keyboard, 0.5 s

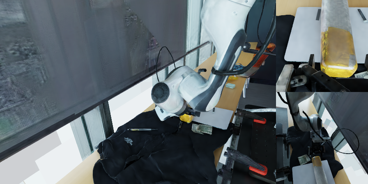R 208 440 668, 46 64 62, 81 -3 -59, 89. Camera 511, -4 41 91, 100 9 0

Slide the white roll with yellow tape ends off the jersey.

> f10 x4
